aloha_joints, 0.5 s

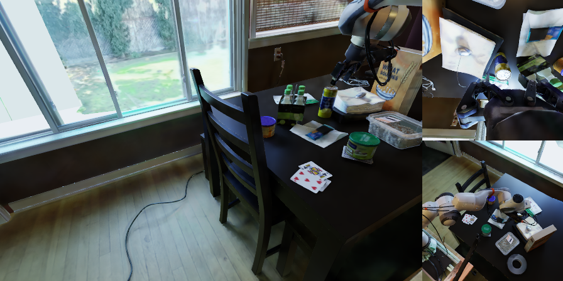R joints -37 49 -2 -68 15 131 -49, 669 -484 176, 30 -1 -95, -1 100 -2, 81. Camera 103 396 492, 77 -33 -55, -44 -90 -7
[-0.641, 0.852, -0.039, -1.186, 0.270, 2.291, -0.850, 0.92]

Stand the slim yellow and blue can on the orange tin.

[-0.641, 0.899, -0.036, -1.122, 0.277, 2.261, -0.828, 0.92]
